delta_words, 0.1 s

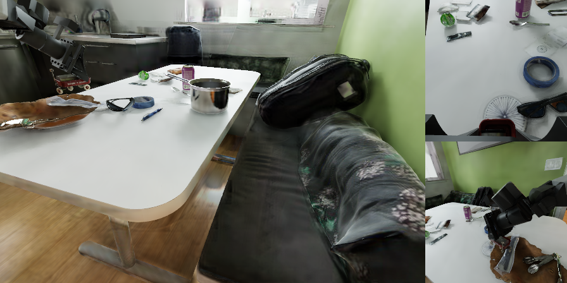R -471 175 767, 41 60 69, 82 10 -57, 47. Camera 299, 2 48 87, 100 -4 0

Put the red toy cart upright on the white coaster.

R right 25 up 2 away 32 tipaway 1 ccw 2 tipright 1 close 45
